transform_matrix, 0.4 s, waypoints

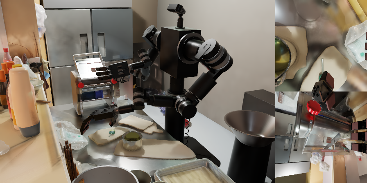R 498 -167 358, 44 -19 -88, 76 -44 47, 91, tips -30 88 165, 10 185 207, 6 212 184, 7 229 152. L 633 197 119, -8 -84 -54, -85 -22 48, 117, tips -31 -92 164, 55 -217 211, 51 -243 185, 48 -261 153. Camera 948 1676 922, -32 -88 -34, -94 34 0
right matrix: 0.480 0.760 0.439 0.498 0.876 -0.445 -0.187 -0.167 0.053 0.474 -0.879 0.358; gripper: 0.091; thumb: -0.030 0.088 0.165; index: 0.010 0.185 0.207; middle: 0.006 0.212 0.184; ring: 0.007 0.229 0.152
left matrix: 0.520 -0.850 -0.085 0.633 -0.500 -0.222 -0.837 0.197 0.693 0.477 -0.540 0.119; gripper: 0.117; thumb: -0.031 -0.092 0.164; index: 0.055 -0.217 0.211; middle: 0.051 -0.243 0.185; ring: 0.048 -0.261 0.153

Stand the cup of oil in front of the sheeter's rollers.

right matrix: 0.479 0.760 0.439 0.498 0.876 -0.444 -0.187 -0.167 0.052 0.475 -0.879 0.359; index: 0.009 0.185 0.206
left matrix: 0.508 -0.857 -0.087 0.619 -0.494 -0.207 -0.844 0.197 0.706 0.472 -0.528 0.118
